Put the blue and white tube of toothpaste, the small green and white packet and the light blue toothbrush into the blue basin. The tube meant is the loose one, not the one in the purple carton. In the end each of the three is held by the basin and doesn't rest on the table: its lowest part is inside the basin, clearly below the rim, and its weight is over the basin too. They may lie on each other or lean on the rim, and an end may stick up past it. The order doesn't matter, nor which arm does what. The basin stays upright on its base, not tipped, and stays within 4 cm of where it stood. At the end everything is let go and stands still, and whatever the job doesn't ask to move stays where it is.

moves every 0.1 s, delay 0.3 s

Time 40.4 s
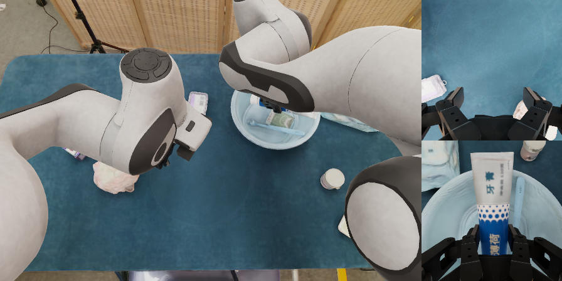C568 R552678349537590476453496412038e560566261 L480664311500600500451500413083e440539218

R504504509503501495490
R504504509503501495490
R504505508503501495490
R504506508503501495490
R504506508503501495490
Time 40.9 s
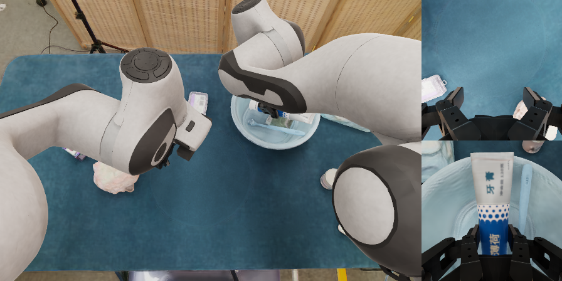C568 R552686349537589474451495413038e560571265 L480664311500600500451500413083e440539218

R504505508503501495490
R503504509503501496490
R503501509504501496490
R504498509504501496490
R504497508503501496490
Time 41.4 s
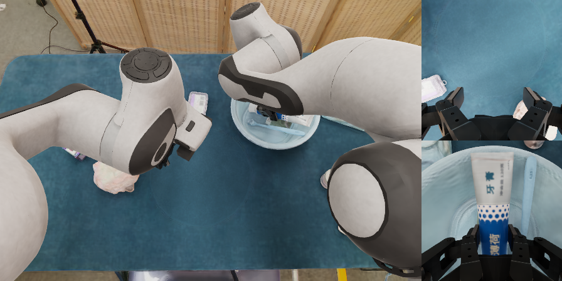C568 R552690349538589474451495413038e560573266 L480664311500600500451500413083e440539218

R504497507503501495490
R504497507503501495517
R504497507503501495517
R503497506502500496517
R502498504501500498510
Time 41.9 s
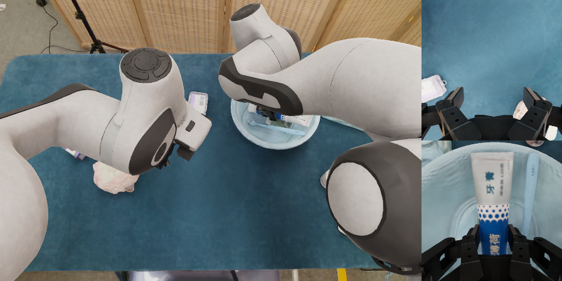C568 R552690349537589474451495413038e560573266 L480664311500600500451500413083e440539218

R501499502
hold
hold
hold
hold
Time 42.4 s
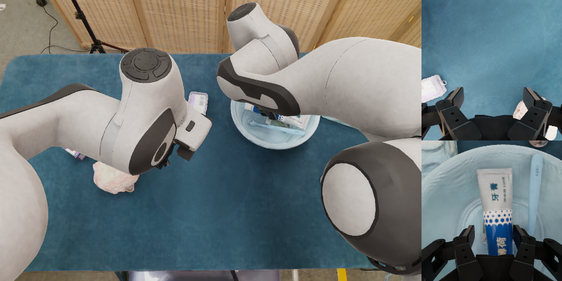C568 R553689351541588477451500413055e558573267 L480664311500600500451500413083e440539218

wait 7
R500479499
R500459499
R499448499504500506500
R496443498507499513500
R496446494509499519512
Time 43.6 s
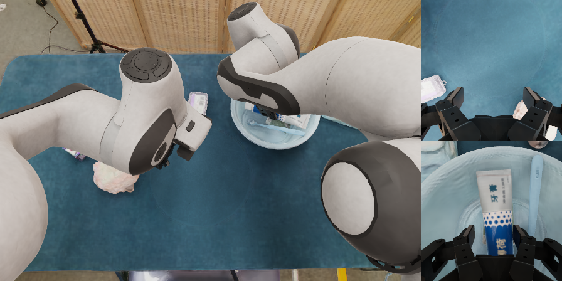C568 R553689351541588476450499413055e559574267 L480664311500600500451500413083e440539218

R498452491511499522512
R500458488512499522518
R499461486512498522510
R497462485513498522518
R496461485513498522509
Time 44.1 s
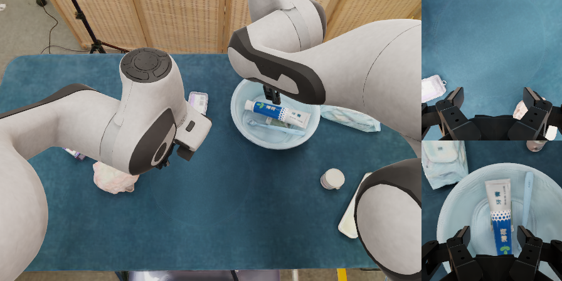C568 R553670355527595484449500414067e562563258 L480664311500600500451500413083e440539218

R497472485510499515509
R498484485506499508500
R497495486504499504500
R494501489503499503500
R494502491502499502500
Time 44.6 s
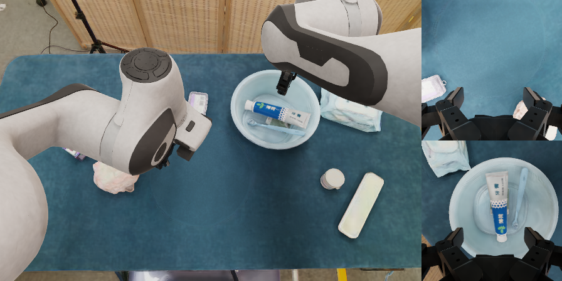C568 R553657355503600496450498414085e567553246 L480664311500600500451500413083e440539218

R496501492502499502500
R499499492
R500499493
R501499495
R500499498
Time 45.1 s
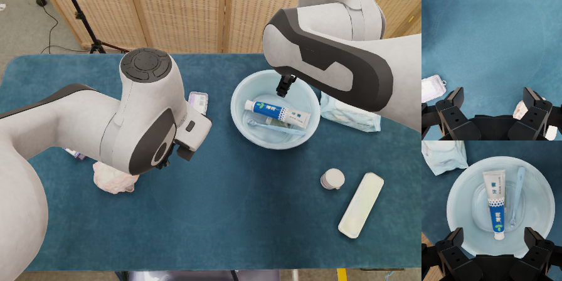C568 R552656353500600499450499413085e567550243 L480664311500600500451500413083e440539218

hold
R499501502
R499501502
R499501502
R499501502
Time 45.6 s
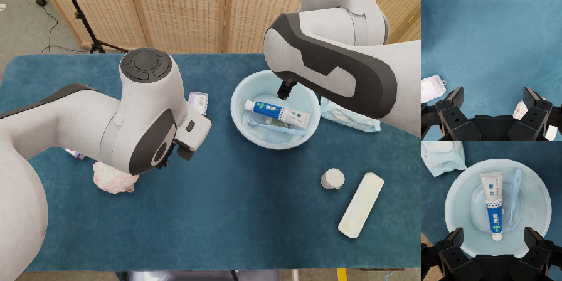C568 R552656351500600499451500413085e566549241 L480664311500600500451500413083e440539218

R499501502
R499501502
R499501502
R499501502
R499501502
R499501502
R499501502
R499501502
R500501502
R500500502
R500500502
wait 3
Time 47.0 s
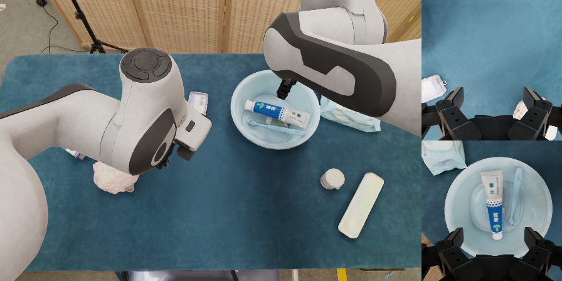C568 R552656352500600499451499413085e567549241 L480664311500600500451500413083e440539218

done
